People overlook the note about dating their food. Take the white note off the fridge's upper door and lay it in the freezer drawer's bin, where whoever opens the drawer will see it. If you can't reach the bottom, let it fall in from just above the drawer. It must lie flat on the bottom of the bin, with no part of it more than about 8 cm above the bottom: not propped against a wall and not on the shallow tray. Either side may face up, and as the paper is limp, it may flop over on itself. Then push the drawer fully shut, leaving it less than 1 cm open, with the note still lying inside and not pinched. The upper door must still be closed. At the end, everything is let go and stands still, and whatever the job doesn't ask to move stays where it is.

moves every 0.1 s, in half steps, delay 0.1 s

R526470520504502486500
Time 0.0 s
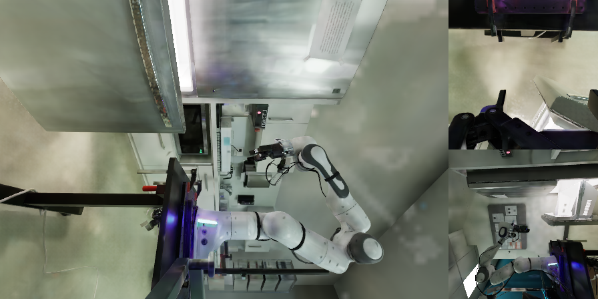C680 R649470080479598492467501594088e556363047

R554440542505502474500
R576410560508504462500
R585392573509506456500
R586386576511506452500
R587388574511508452500
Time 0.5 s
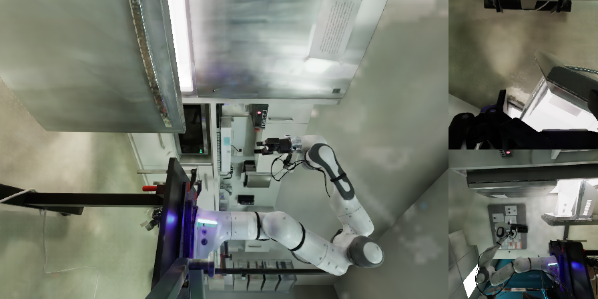C680 R660459088497600496468503595088e554364047

R586390572510508454500
R588392568510508454500
R589392566510506454500
R591394565507506455500
R591394565507508455500
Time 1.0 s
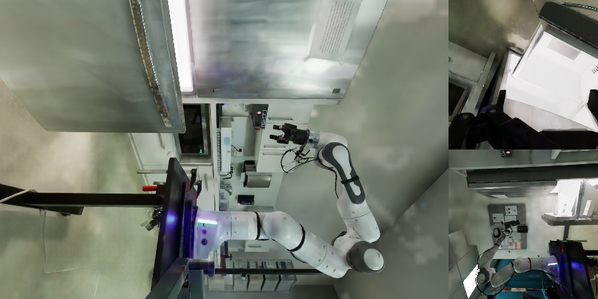C680 R676439102526596504472504596088e551364048

R593394566507508455500
R598394566507508455500
R600396565507508455500
R603396564509508456500
R603396564509508456500
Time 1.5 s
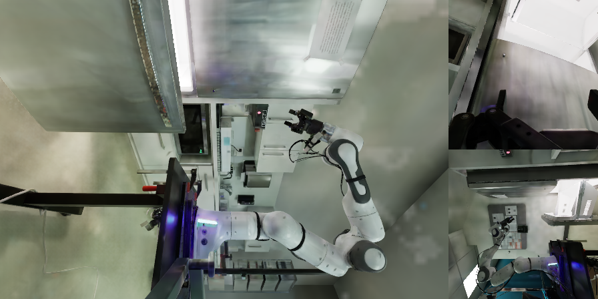C680 R691419115553584508476506597088e552364051

R604396566509508456500
R604396566509508456500
R605394569509508456500
R604394571509506456500
R606392572511506457500
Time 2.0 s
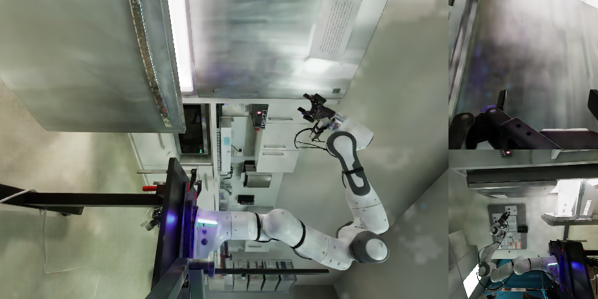C680 R707400127576565510481507598088e559362058

R606392572511506457500
R606390572513506456500
R605388574513504456500
R607386574515504456500
R607384574515502456500
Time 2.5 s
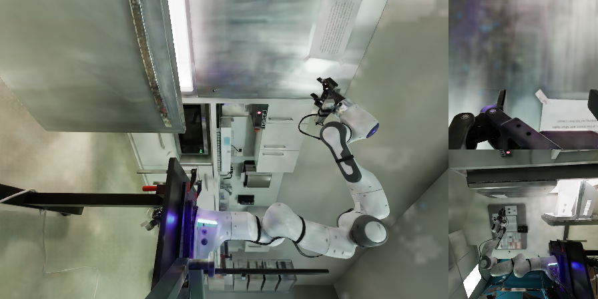C680 R723382139591539509487507599088e571362066

R607380574516502455500
R609378571517502457500
R610376572520504456500
R611376570519502458500
R586412552518502471500
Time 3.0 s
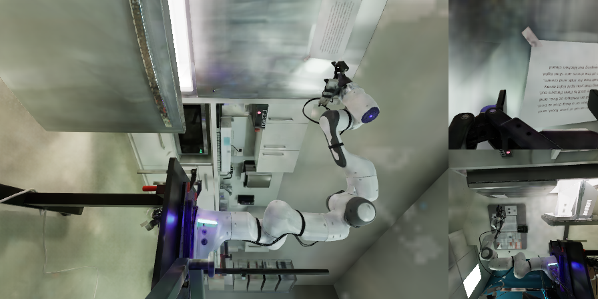C680 R739361152599510508491506599088e591363067

R561450534513500486500
R536476516509500495500
R518482508506500496500
R507482503
R503484503
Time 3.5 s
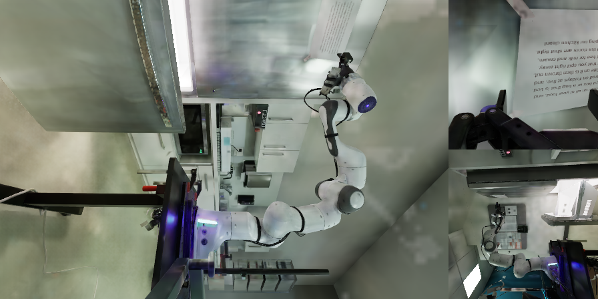C680 R748355157600501509491501600088e606368066

R503490503
R504496502
hold
R503502499
hold
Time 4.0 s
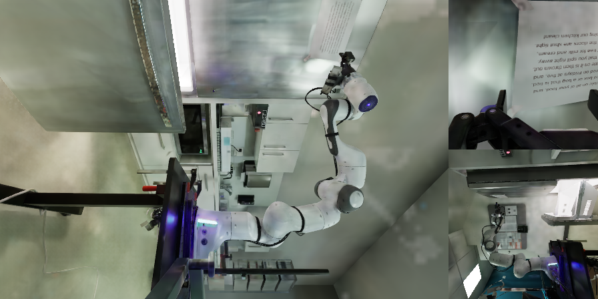C680 R748353157600500508492500600088e607368066

hold
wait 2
R528506502
R557510504
R564514505
R582520508499496502500
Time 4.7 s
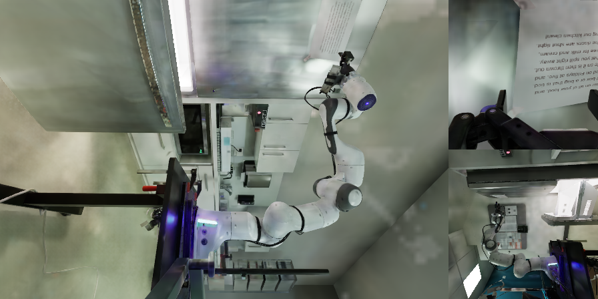C680 R751353157600499508492499600088e610370066

R584518509
R581514510
R558508513
R549504513496496500500
R542500514496496500500
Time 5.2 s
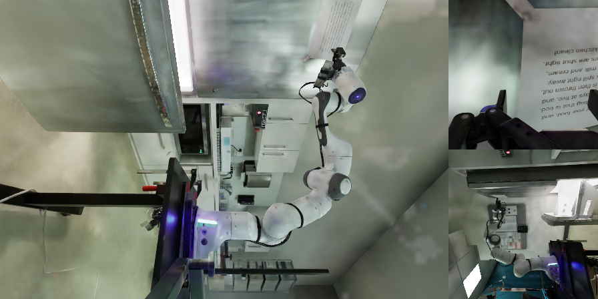C680 R764357157600500508492498600088e622377068

R538496513496496500500
R534498511494496499500
R526498510494496499500
R525498509494496499500
R522496505495496498500
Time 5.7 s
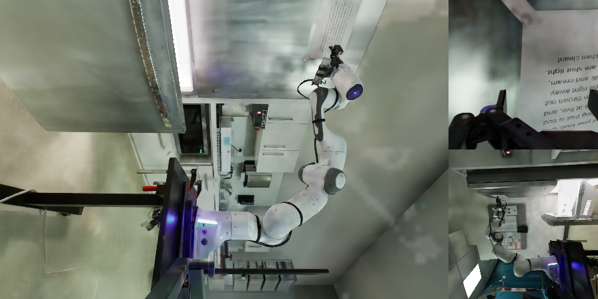C680 R770358158600501508492497600088e627382070

R517494506495496498500
R517494506495496498500
R519494506495494498500
R516494507495494498500
R511496509495494498500
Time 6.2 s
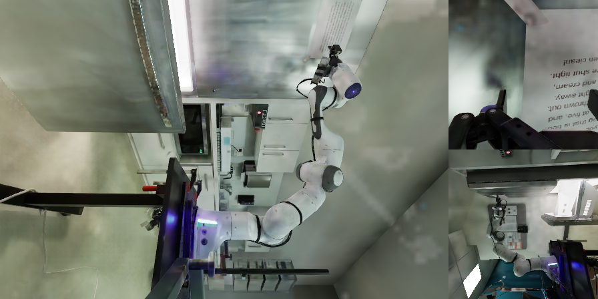C680 R773357157600501508492497600088e629384072

R507496510495496498500
R502496510492496499500
R500494511492496499500
R500494509494496499500
R499496506496496498500
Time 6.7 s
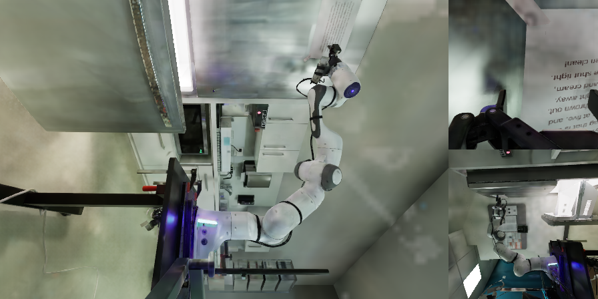C680 R774357158600500508492498600088e630386072

hold
hold
hold
hold
hold
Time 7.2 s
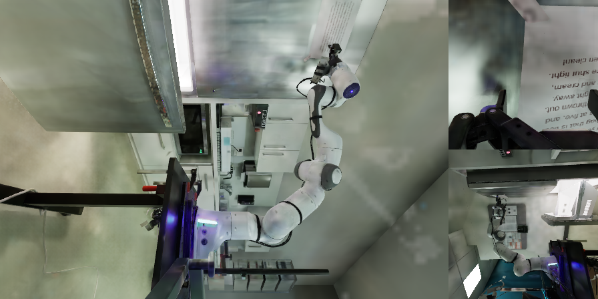C680 R774357158600499510490500600088e631386073

hold
R497500501
R497500503
R498500505
R499500508
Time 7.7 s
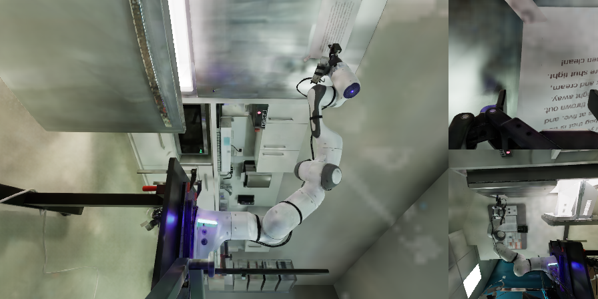C680 R774357159599500510490500599088e631386073

R501500512
R503500512
R505502513
R508502512
R501502512
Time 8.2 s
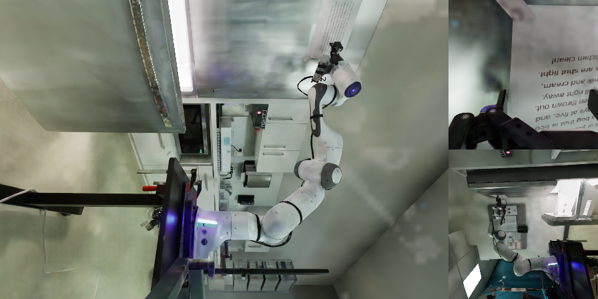C680 R773357161599500511489500599088e631387074

R497502512
R489502510
R486502507
R486502502
R485502500
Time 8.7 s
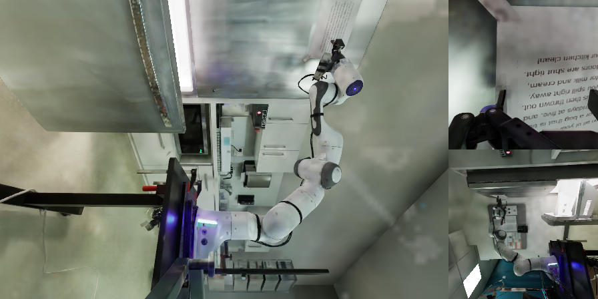C680 R772357165599500513487500599088e631387076

R483502499499506502500
R485502495499506502500
R482502496500506500500
R480502495500506500500
R483504494500506500500
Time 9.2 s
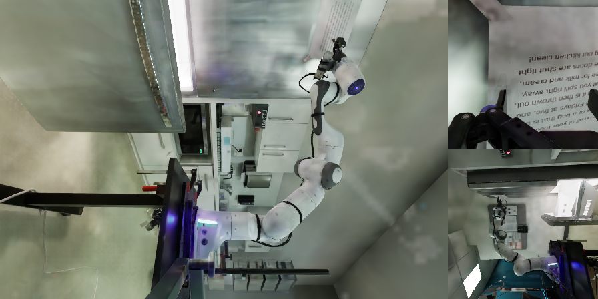C680 R770357167599500513487500599088e631387077

R484504491500508500500
R488504488500508500500
R489504486500508500500
R491502487502506501500
R491502487502506501500
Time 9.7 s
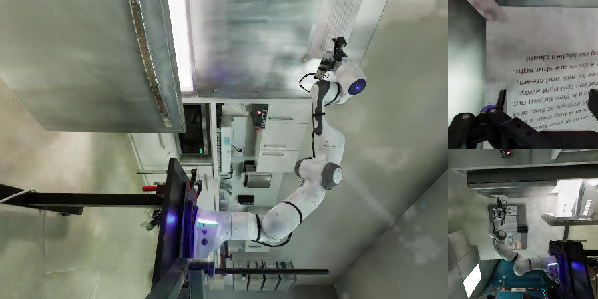C680 R770357167599500513487500599088e630387077

R490502489
R493502490
R497502492
R501502494
R502502496
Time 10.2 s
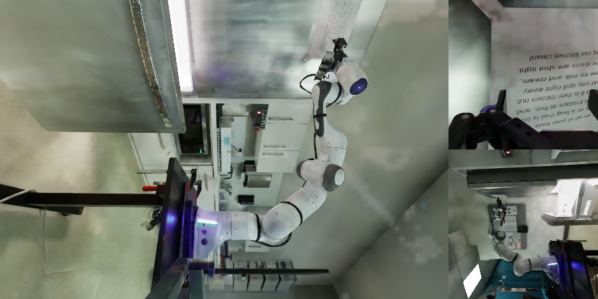C680 R768357166600500510490500600088e629385076

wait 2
R500498504
R500498504
R500498504
R500498504
R500498504
R500498504
R499498487
R502498472
R501498468
R507500464
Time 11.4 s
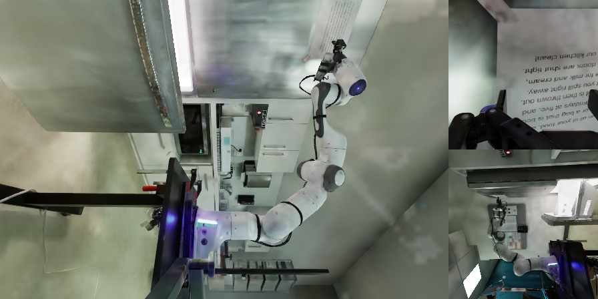C680 R769357164600500510490499600088e628384075

R512502468
R510506478
R512506488
R514506493
R515506496
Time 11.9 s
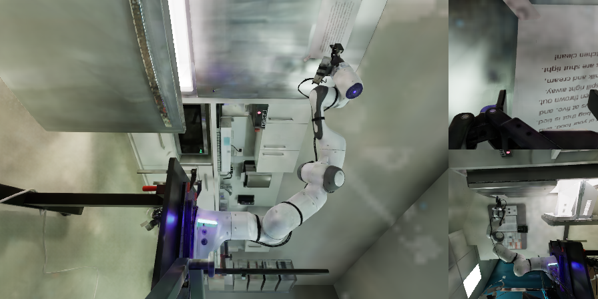C680 R771356159600499509491500600088e628383072

R519506497
R524504500
R526504501
R525502503
R522504505
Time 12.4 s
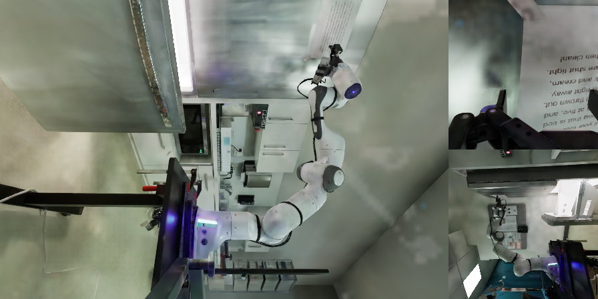C680 R772357158600499509491499600088e629384072

R516502507
R514502508
R513502510
R512502508
R512502508
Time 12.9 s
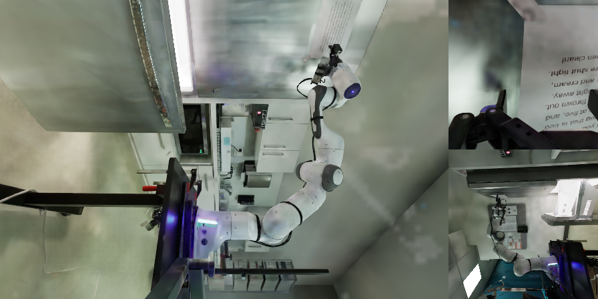C680 R773357158600500509491499600088e630385073

R509502504
R506500501
hold
hold
hold
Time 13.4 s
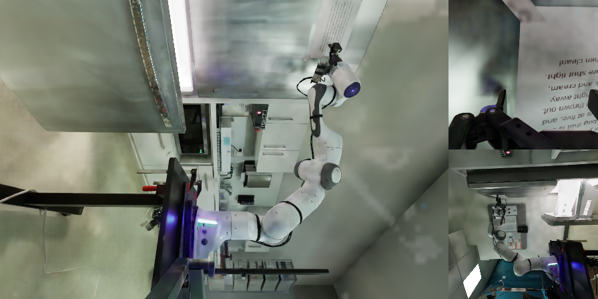C680 R774357159599500510490500599088e631387074

R502500496
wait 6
R501500503
R499500506
R500500509
R501500513
R502502516
R503502519
R502504514
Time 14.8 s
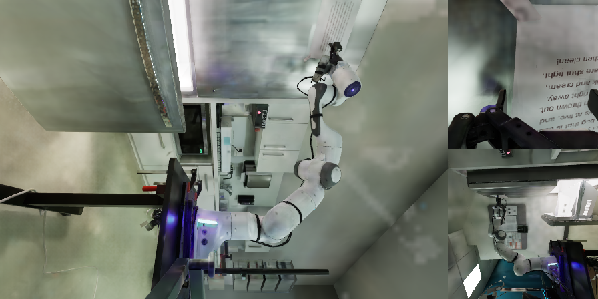C680 R774357160599500511489500599088e631387075

R502504510
R501504507
R502504505
R501504503
R501504503
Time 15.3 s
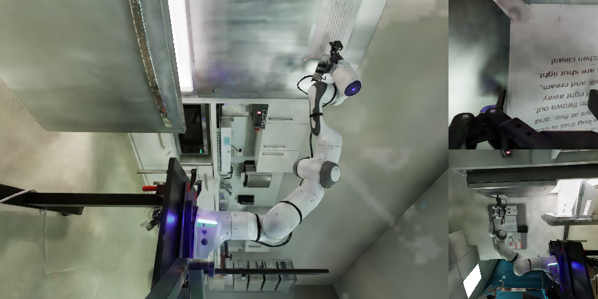C680 R774357162599500511489500599088e632388076

R501504503
R502504501
R502504501
R502504501
R500504500
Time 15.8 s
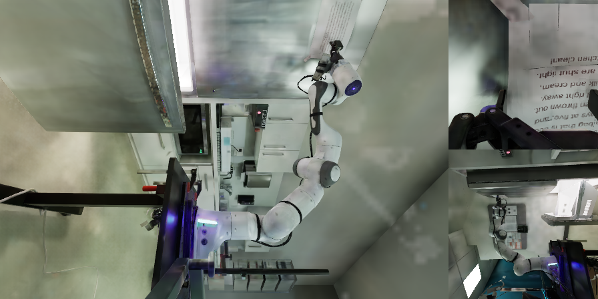C680 R775356162599500511489500599088e632389076

R500504500
R500504500
R495504506
R489504510
R483504514
R476500515
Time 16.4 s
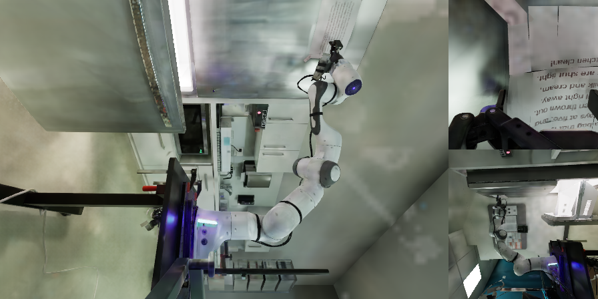C680 R775357162599500510490500599088e632389077

R473498516
R468496517
R466496518
R467496514
R466496513
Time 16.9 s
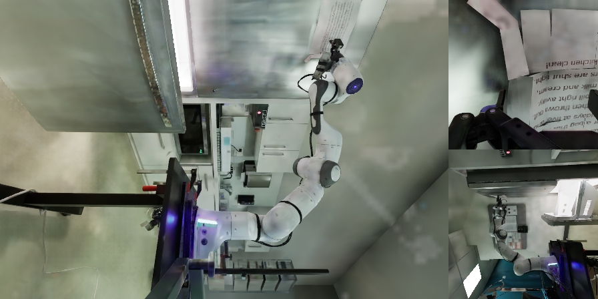C680 R774358164599501510490500599088e632389078

R465492510
R467490505
R471490500
R473492497
R476492496
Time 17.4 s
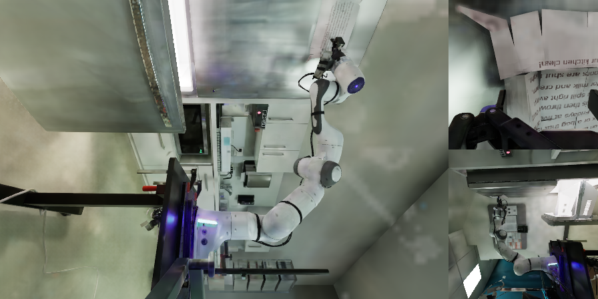C680 R772358166599501511489500599088e631388078

R476492496
R476492496
R477494496
R483502499
R489510500
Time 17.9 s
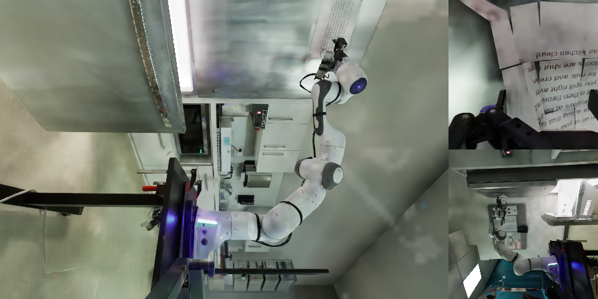C680 R770356166600500510490499599088e630387077

R497514503
R500512504
R502506505
R502502505
R503496503
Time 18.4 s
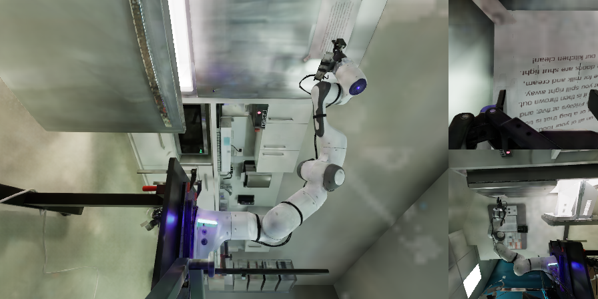C680 R769358166600501510490500600088e628385076

R501494503
R501494503
R502494501
R502494501
R502494501
R501496503
R503498503
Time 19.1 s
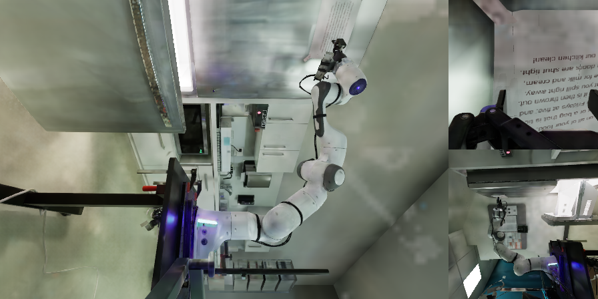C680 R769357166600500510490500600088e628385076

R502500505
R502500505
R502502505
R502502505
R503502503
R503502503
R504502502
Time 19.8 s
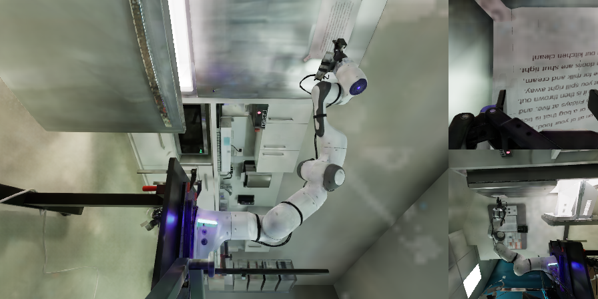C680 R769357166600500510490500600088e628385076

hold
hold
hold
hold
hold
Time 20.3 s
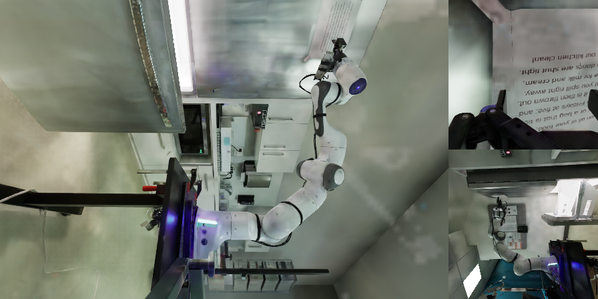C680 R769357166600500510490499599088e629385076

R502500486
R503500473
R504500471
R507502464
R506502463
R504502467
R505502474
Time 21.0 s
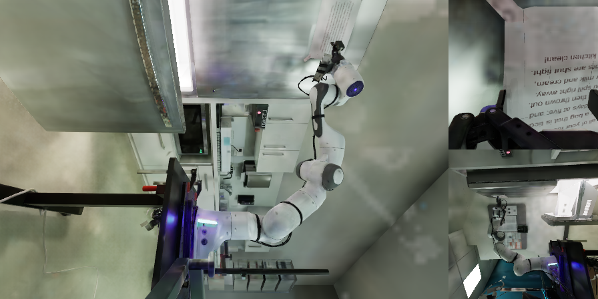C680 R771357162599500511489499599088e629385075

R506504481
R504502486
R507502490
R513502491
R514502493
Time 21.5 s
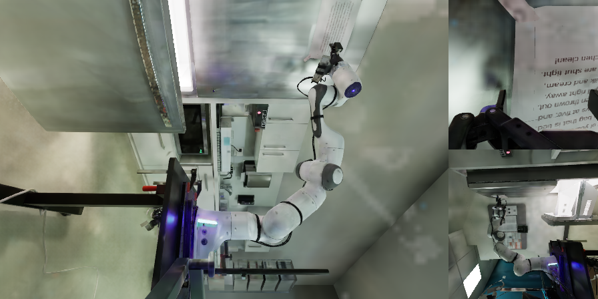C680 R773357160599499510490499599088e630386074

R511504494
R507504499
hold
hold
hold
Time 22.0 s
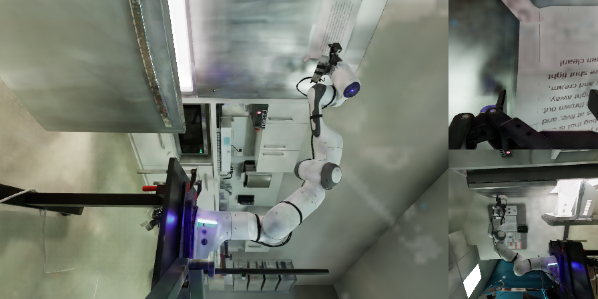C680 R774357160599499510490499599088e631387074

hold
hold
hold
hold
hold
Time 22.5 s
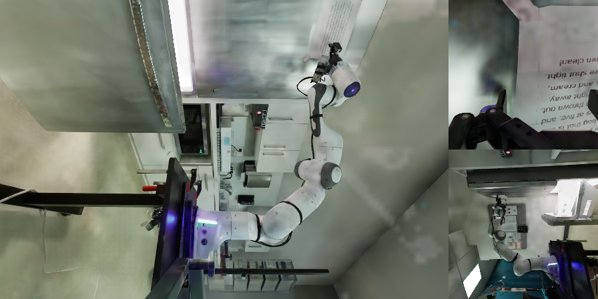C680 R774357160599500510490500599088e631387075

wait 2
R499502502
R499502506
R501502512
R501500518
R495498520
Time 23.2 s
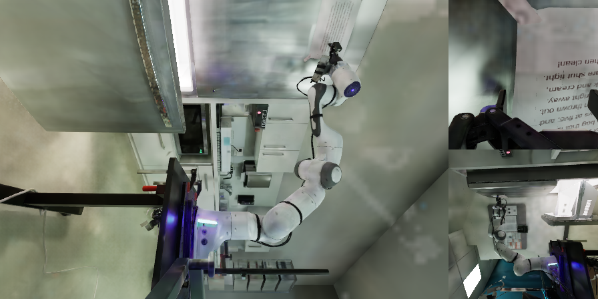C680 R774357160599500510490500599088e631387075

R491498520
R486498518
R483496512
R485496509
R484496506
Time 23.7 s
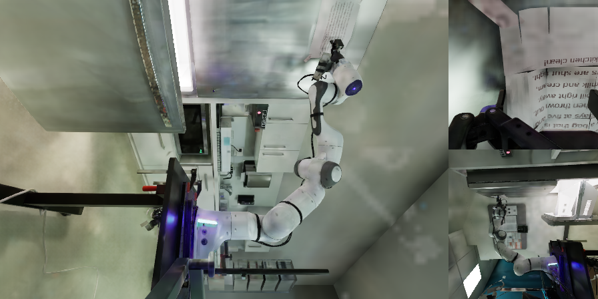C680 R773357164599500512488500599088e631388077

R482496505
R480498504
R480496504500506500500
R482496501500506500500
R484496497500506500500
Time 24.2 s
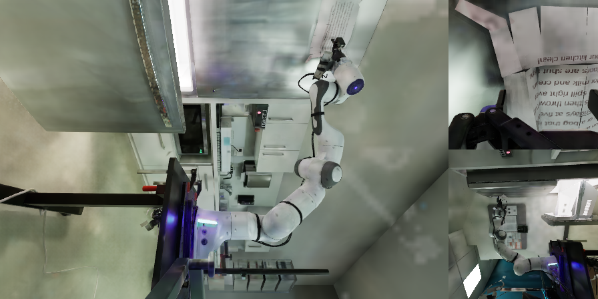C680 R771357167599500513487500599088e631388078

R487498494500506500500
R488498492500506500500
R488498492500506500500
R488498492500506500500
R487498494
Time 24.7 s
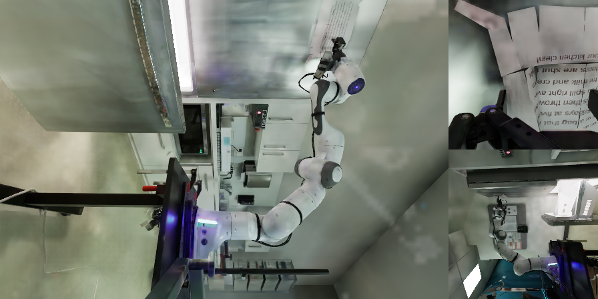C680 R771357167599500512488500599088e630387078

R488498497
R492498499
R496500498
hold
R503502497
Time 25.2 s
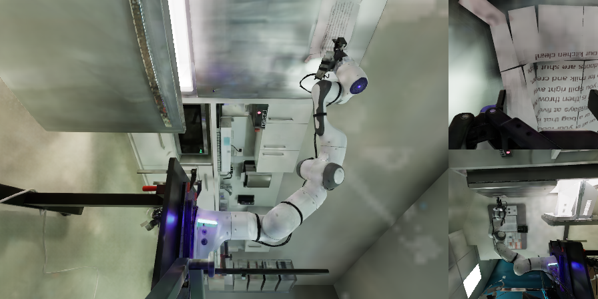C680 R769357167600501510490500600088e629386077

R504502495
R503500497
hold
hold
hold
